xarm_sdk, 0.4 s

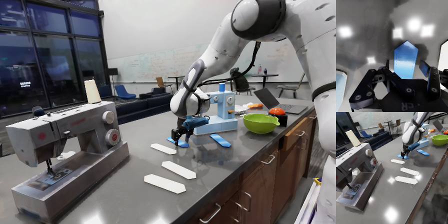R 632 -107 9, 20 0 -98, 12 99 2, 72. Camera 31 491 414, 74 -63 -25, -66 -75 -7
arm.set_servo_cartesian([632.4, -107.4, 8.8, 178.6, 11.7, 172.9])
arm.set_gripper_position(695)

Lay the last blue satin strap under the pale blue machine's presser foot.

arm.set_servo_cartesian([635.5, -108.6, 8.7, 180.0, 12.1, 173.6])
arm.set_gripper_position(698)
